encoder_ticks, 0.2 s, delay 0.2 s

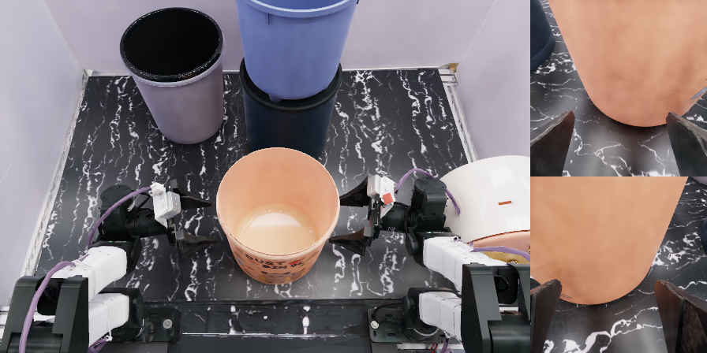R joints 1 67 12 28 -78 -25, 203 -140 123, 18 98 -9, 98 -18 0, 86. L joints -1 64 8 35 76 18, 198 142 124, 21 -97 -7, -98 -21 0, 86. Camera -182 14 958, 51 0 -86, 1 -100 0
2060,2810,2183,2371,1160,1763,86,2031,2772,2143,2452,2908,2258,86

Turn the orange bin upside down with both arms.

2063,2855,2171,2429,1145,1770,86,2025,2786,2128,2470,2902,2254,86
